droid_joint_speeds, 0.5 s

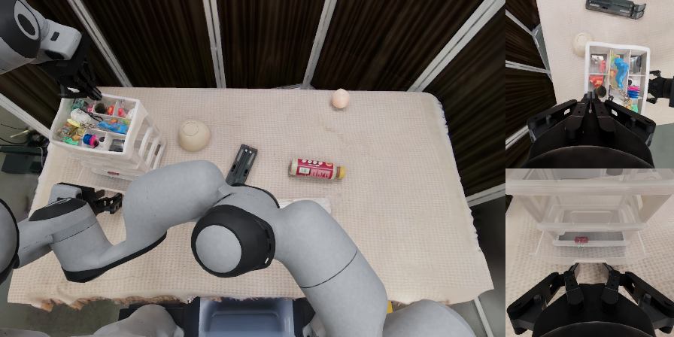R joints 35 76 59 -71 -100 98 73, 379 414 29, 58 -12 -80, -19 -98 0, 49. L joints 3 13 13 -108 -12 118 77, 588 378 256, 0 -14 -99, -98 19 -3, 1. Camera 141 -28 843, 37 -1 -93, -2 -100 0

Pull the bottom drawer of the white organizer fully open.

[0.01, 0.01, 0.00, 0.05, 0.00, 0.01, -0.04, 0.42, 0.00, 0.00, 0.00, 0.00, 0.00, 0.00, 0.00, 1.00]
